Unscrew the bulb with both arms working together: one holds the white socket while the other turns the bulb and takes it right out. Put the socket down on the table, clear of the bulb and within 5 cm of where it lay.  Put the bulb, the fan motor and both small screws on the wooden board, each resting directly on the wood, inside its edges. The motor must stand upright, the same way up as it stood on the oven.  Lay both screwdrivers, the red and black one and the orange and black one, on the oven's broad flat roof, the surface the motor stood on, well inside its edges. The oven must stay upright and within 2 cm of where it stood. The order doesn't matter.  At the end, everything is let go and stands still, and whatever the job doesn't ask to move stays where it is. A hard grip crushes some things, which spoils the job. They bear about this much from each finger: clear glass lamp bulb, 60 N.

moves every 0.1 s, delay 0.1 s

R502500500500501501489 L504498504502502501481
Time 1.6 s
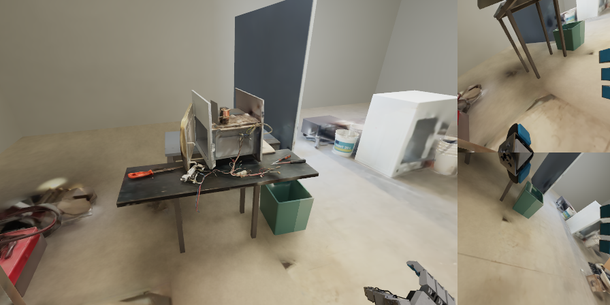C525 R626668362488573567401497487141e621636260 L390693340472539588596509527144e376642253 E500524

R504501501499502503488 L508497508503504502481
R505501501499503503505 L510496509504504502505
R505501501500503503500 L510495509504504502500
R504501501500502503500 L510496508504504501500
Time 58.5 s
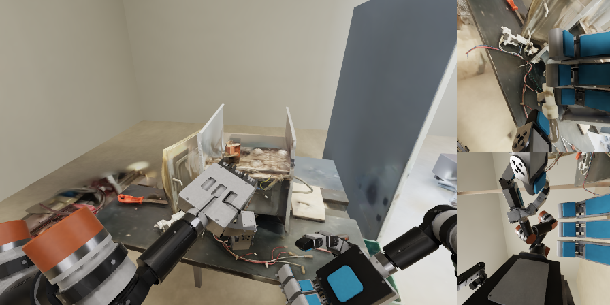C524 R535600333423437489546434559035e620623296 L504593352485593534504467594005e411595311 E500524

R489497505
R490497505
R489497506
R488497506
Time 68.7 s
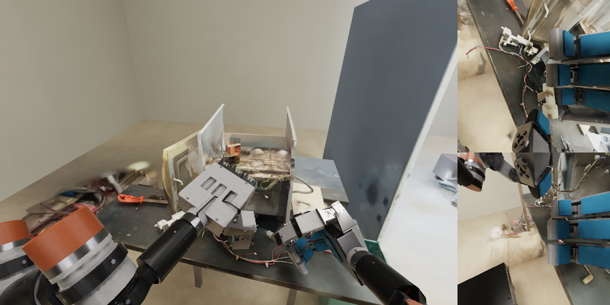C524 R530600345411546495465425444007e599616299 L505594353485593533504467594005e411595310 E500524

R512501508499502497500e498505495 L501513502496500500500
R511502508499502498500 L502512502497500499500
R511501508499502497500 L502512503497500499500
R512501508499502497500 L501513503496500499500
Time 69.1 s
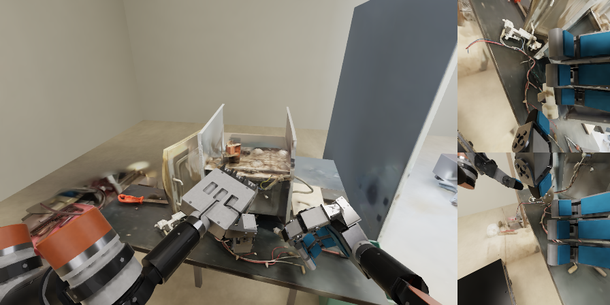C524 R534601348413549496461426445007e599616298 L505598353486595530504471596005e411597310 E500524

R512501508500502497500 L501513502496500499500
R512502508499502497500e500503498 L501513502497500499500
R507501504e496504496 L501507502
R506501504499501499500 L501507503498500500500
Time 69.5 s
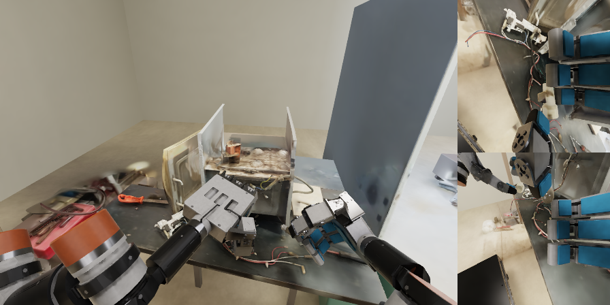C524 R540601352416554498455427448007e601616299 L506603354488596524504476597005e410599309 E500524

R510501507500501497500 L501510504497500500500
R511501509500501497500 L501511504497500499500
R511501509499501497500 L501511504497500499500
R512501509499502497500e500500500 L501512505497500500500
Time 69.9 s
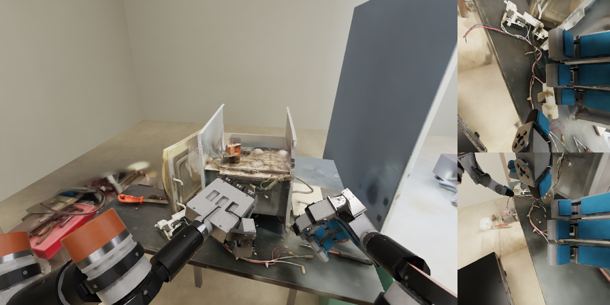C524 R544602354418557498452429449007e602615300 L507607356489597521504480598005e410600309 E500524

R511501509499502497500e500501499 L502512505497500500500
R510502508499501497500 L501511504497500499500
R511501509499501497500 L501511504497500499500
R507501505 L501507503
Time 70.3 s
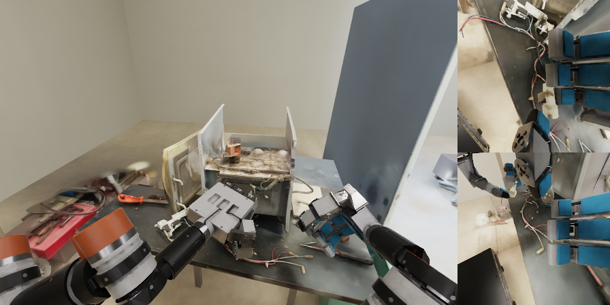C524 R548602358421561499448430451007e603615300 L508612358490598516504484599005e409601308 E500524

R507501505500500498500 L501506504498500500500
R510502507500500496500 L501509507497500499500
R512502508500500496500e503501500 L501510508
R512501509499500497500e503502499 L500510508498500500500
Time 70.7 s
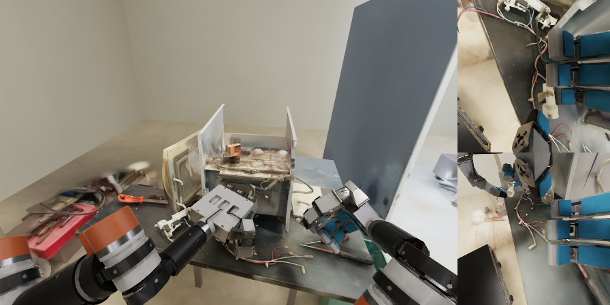C524 R552603361423564499444433451007e606614301 L508616360491599513504487599006e409602308 E500524

R511502509499500497500 L501510507497500500500
R511501508500500497500 L501510508497500499500
R512502508500500497500 L501509508
R512502508499500496500 L500510508498500500500
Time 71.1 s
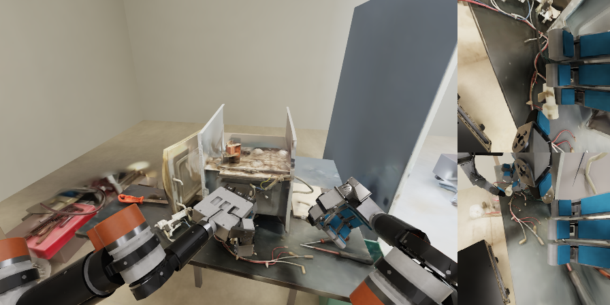C524 R557604364427568498441435452007e608614302 L509620363491599510504491599006e409603308 E500524

R507501505 L500506504
R507500505501499498500 L500504503499500500500
R511502506501498497500e506505497 L501506504498500499500
R513503506500498496500e506506497 L500507505
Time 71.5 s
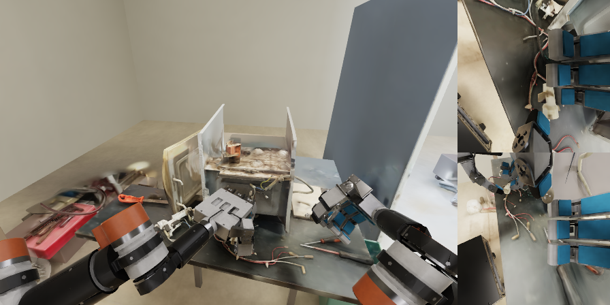C524 R561604367430571497439438451007e612613302 L509623365492599507504493600006e409603308 E500524

R512503506500497497500 L500507505
R513503507501497497500 L501507505499500500500
R513503507501498496500 L501506505
R513502507500498496500 L500506505498500500500
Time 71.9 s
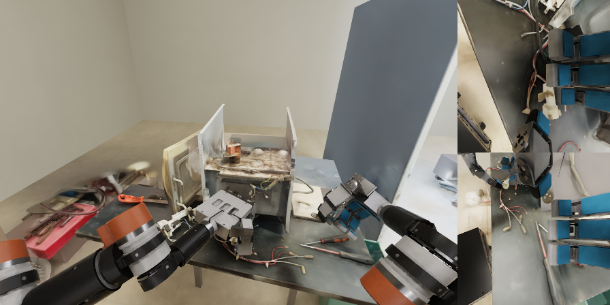C524 R566605369434575494438442448007e616615301 L509625367492600506504495600006e409603308 E500524

R510501505500498497500e501505497 L500505503
R510502505501497497500e502508494 L500504501
R510504505502495497500 L500504500
R513504506502494496500 L500504500
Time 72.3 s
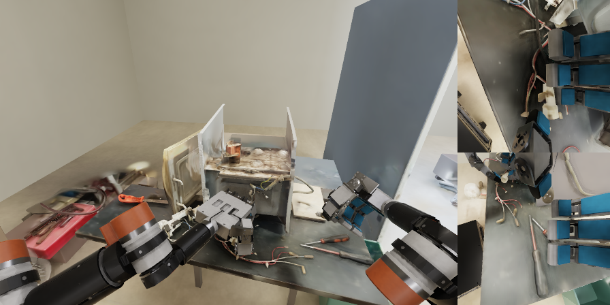C524 R570606371439579492438446444007e618616300 L509627368492600504504496600006e409603308 E500524

R514504505502494496500 L500504500
R513503505502495496500e508508493 L500504500
R513504506503494496500e508509491 L500502500500500500517
R511504506503492497500 L499501500500500500517
